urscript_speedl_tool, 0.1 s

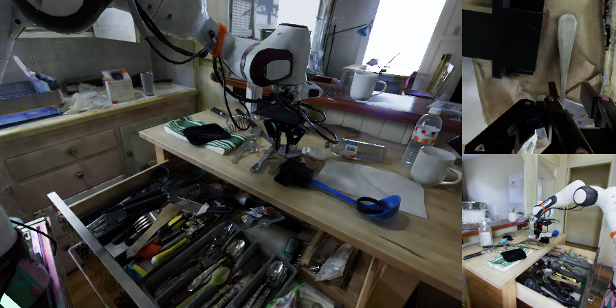R 175 335 667, 8 99 11, -81 0 59, 27. Camera 402, 1 48 88, 100 -3 0

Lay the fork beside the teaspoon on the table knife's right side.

speedl(in_tool([0.003, 0.003, -0.126, 0.00, 0.00, 0.00]), a=5)
rq_move(47)
